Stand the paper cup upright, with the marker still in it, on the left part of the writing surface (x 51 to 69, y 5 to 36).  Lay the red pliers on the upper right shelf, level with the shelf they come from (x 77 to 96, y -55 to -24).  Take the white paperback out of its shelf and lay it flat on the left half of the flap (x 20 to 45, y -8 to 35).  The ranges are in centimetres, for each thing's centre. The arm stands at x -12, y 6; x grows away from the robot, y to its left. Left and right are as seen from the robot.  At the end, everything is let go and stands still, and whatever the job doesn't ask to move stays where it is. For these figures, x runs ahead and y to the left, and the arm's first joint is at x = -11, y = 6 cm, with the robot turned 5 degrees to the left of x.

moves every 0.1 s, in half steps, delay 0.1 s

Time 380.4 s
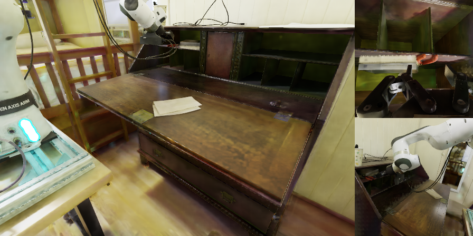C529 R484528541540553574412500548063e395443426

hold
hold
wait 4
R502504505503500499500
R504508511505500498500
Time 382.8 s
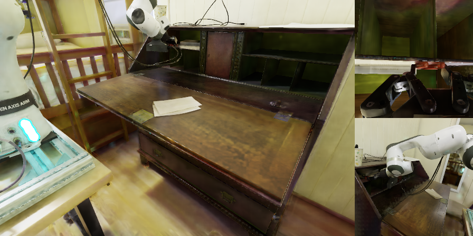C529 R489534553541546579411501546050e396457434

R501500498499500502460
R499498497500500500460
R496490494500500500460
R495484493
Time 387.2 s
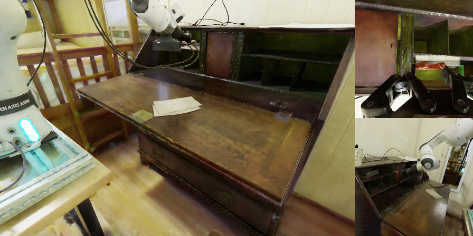C529 R513525487548546575415503553050e397428408

R624486375504510506490
R630490377503512504490
R638498379503516504490
R646504381500518504490
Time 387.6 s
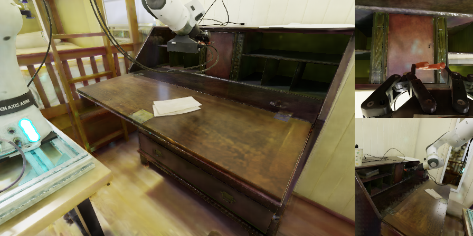C529 R532523465553544573419501558049e405429405

R655508386498518504490
R660512388498518504490
R661514396498518504490
R663518401498518504490
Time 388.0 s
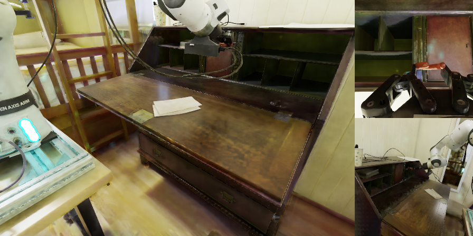C529 R553523445560544567425501566049e414434406

R658522441497516505490
R655526478497512505490
R647534532497506505490e599622517
R644542571e601638513
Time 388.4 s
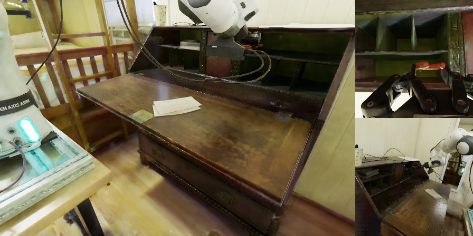C529 R572523436564544563430501571049e426446408

R646548588
R650548590498504504490
R643546581498506504490
R635546575498506504490
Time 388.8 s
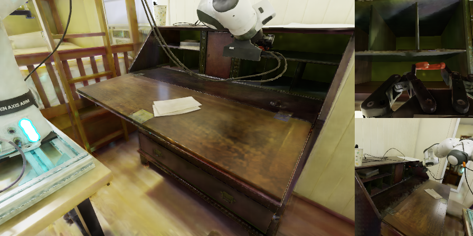C529 R587527447563545564429500570049e436461410

R607544554
R582540542
R558530527
R545522518
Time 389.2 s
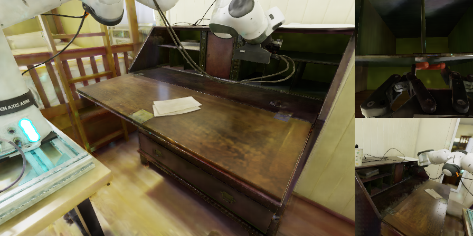C529 R599532455562547563429500570049e445479406

R534512508
R526504502
R520504497
R519504494
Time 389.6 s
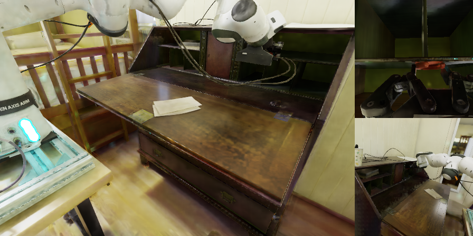C529 R602534458562546563429500570049e448486404

R518502491503506499523
R516502490502506501523
R513502496503504499523
R508500502503502499517
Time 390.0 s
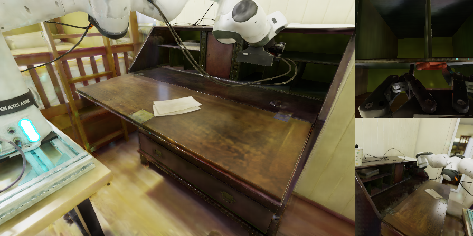C529 R603534456564546562430500572060e449488402

R502498510503500499509
R499496511
R497494510
R498496504
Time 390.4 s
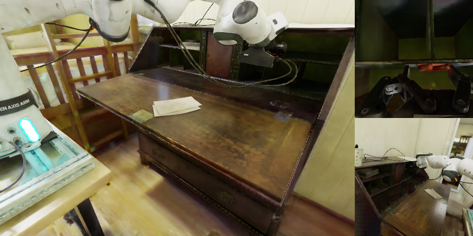C529 R604535456564546562431500572073e450490401

hold
hold
hold
hold
hold
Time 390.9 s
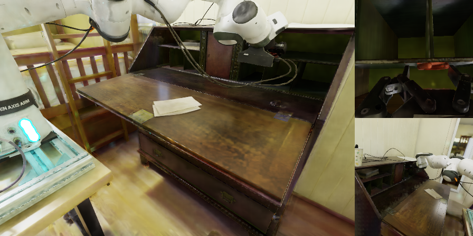C529 R604534457564545562431499572073e449489401

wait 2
R492490494
R484482487
R453472469
R420462455500496500500
R371460445501492503494
R330462441504490502494
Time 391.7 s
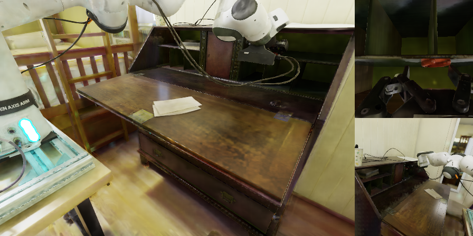C529 R601530452564546562430503571072e445477405

R298484456505490507494
R279530450504492513500
R266576471502490519500e378326496
R266578506500486518500e387352488
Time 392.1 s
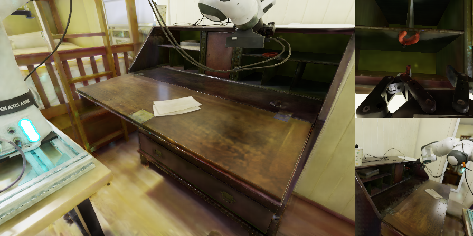C529 R584519455561544566425506565066e433457410

R272550550503478513500
R287508587504474506500
R301486601504474502500
R311482597503476499500
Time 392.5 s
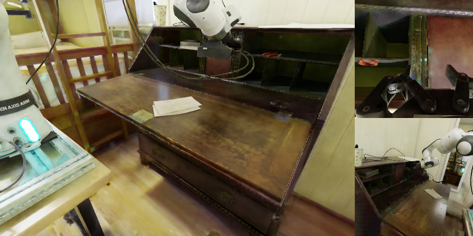C529 R554530465550549572418501557066e420443411

R325484593500478496500
R337488592496480494500
R350488596495480488500
R361488602493482483500
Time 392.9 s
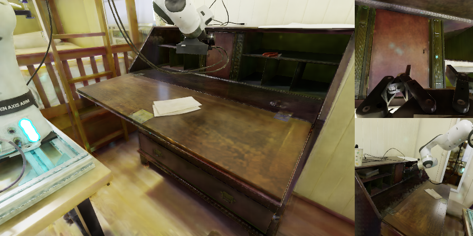C529 R529529485539550578410503543066e409435411

R371488607491484478500
R380490612489484474500
R389490616488484471500
R400488622488484471500
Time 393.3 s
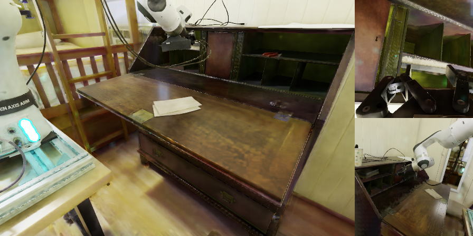C529 R507528506533550580406515530066e401433413

R431488618490490475500
R460494614492496480500
R494502591494502486500
R515510573496506489500
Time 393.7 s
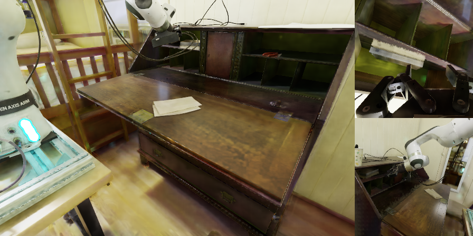C529 R492526526531551581406526520066e395435418

R527512540498508495500
R529512517501510498500e511528523
R528508503500510500500
R527504496502510501500
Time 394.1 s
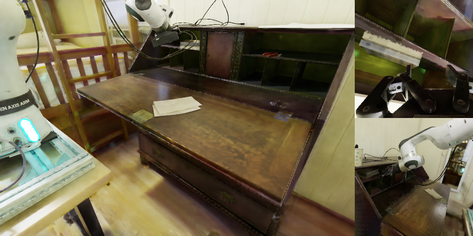C529 R491527534532551580406530518066e394439422

R526500493502508501500
R522502491502508501500
R517504493502506501500
R510504498
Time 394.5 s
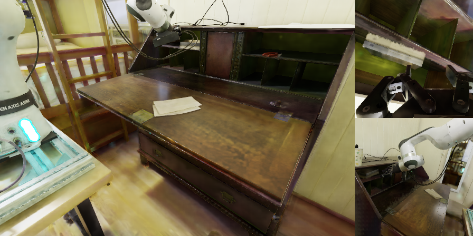C529 R493526533534550580407530520066e395440423

R504504500
hold
hold
hold
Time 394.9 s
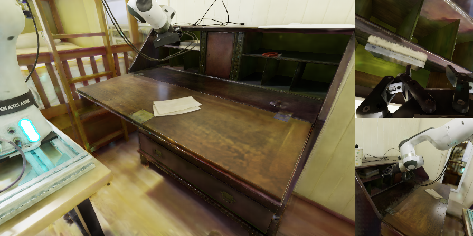C529 R494527533535550579407529522066e395440423

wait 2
R500498500504500497500
R501498503509500496500
R503498508519500489500
R504500513531498484500
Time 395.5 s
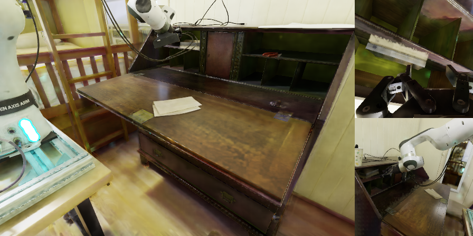C529 R495527533536548580408529524066e395441424

R507502517537498481500
R507506513540498478500e468534536
R509506518535498480500e462546544
R507504526527496482500
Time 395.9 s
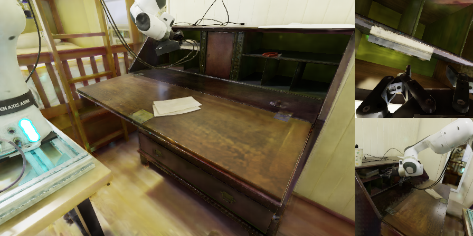C529 R498527536541525587411531533066e395445427

R507504544515496488500
R515500555509496491500e484564544
R524494564505496494500e493570541
R527494570503496495500
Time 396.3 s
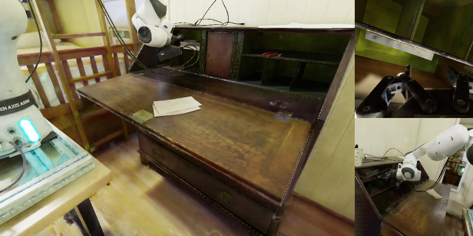C529 R499529541542519589412533535066e392452432

R527502574
R530508574
R535508572
R542508568
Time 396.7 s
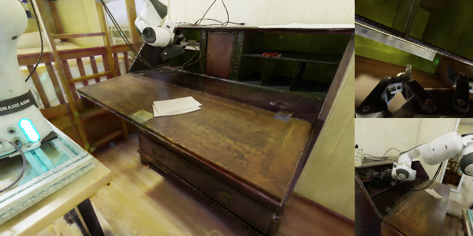C529 R502528551541517590412535533066e393461436

R538506558
R534506549
R526506542
R523502539
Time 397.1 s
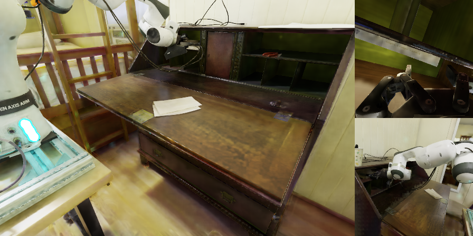C529 R506530559541517589413535534066e398470439

R522500531
R524498523
R526498511
R528498498
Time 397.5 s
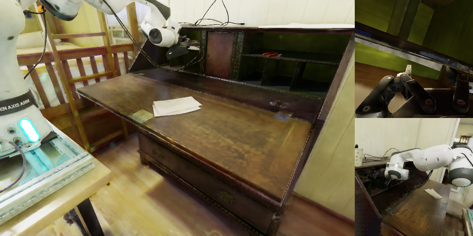C529 R508530562542517589413535534066e401475439

R527498487
R527498478e524482488
R525498472e522476487
R524498465
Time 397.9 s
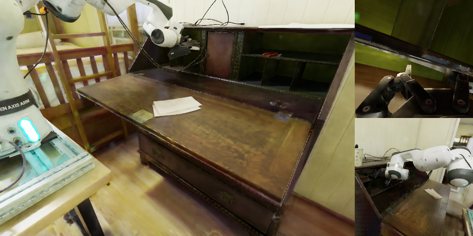C529 R512530560542517589413534535066e403476439

R525498459
R522498457
R516498454
R513498453
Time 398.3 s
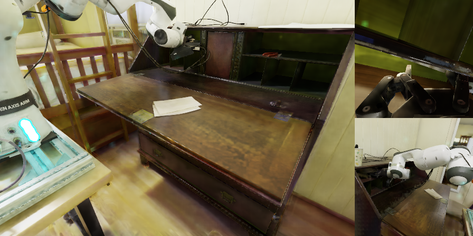C529 R516530557543516589413534536066e405475438

R508498453
R504498453497494501500
R499498453497494501500
R496498451497494501500
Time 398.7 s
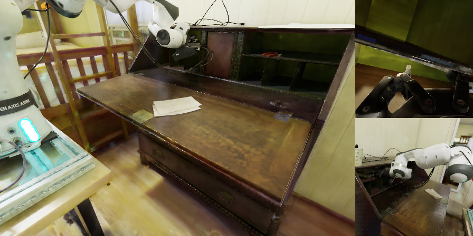C529 R519530552543516589413533536066e406472437

R495496448498494499500
R493496447498494499500
R493496447498494499500
R491496446496494498500
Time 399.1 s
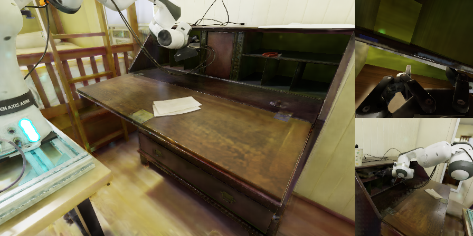C529 R521530546543516589413533537066e406469436

R491496446496494500500
R491496446496494500500
R490496453496494500500
R488496458498492499500
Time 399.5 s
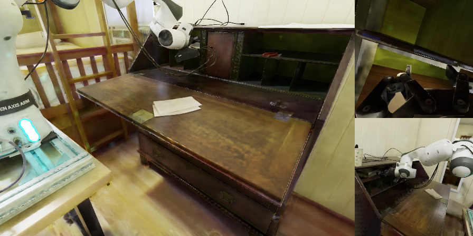C529 R523530541544516588413533537066e406466435

R484496469498492499500
R482496478498492499500
R482496482496494498500
R484496483496494498500
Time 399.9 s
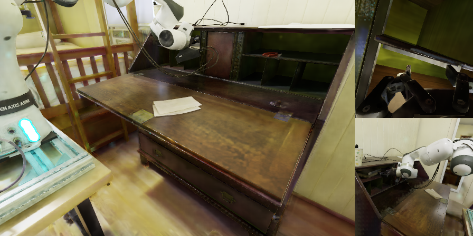C529 R523530539543516589413533536066e406464434

R483496485496494498500
R485496486
R488496489
R490498493
